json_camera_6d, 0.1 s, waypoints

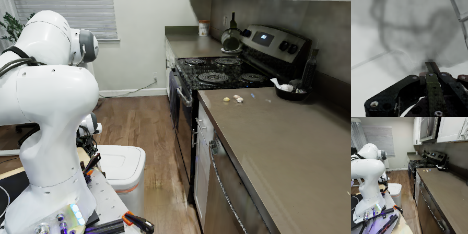R -461 222 1200, -2 85 52, -88 -27 40, 1. Camera 445, 0 -88 -47
{"arm": {"position": [-0.461, 0.222, 1.200], "rotation": [-0.478, 0.450, -0.755, -0.878, -0.266, 0.397], "gripper": 0.001}}

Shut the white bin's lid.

{"arm": {"position": [-0.435, 0.176, 1.179], "rotation": [-0.488, 0.446, -0.750, -0.872, -0.273, 0.406], "gripper": 0.001}}
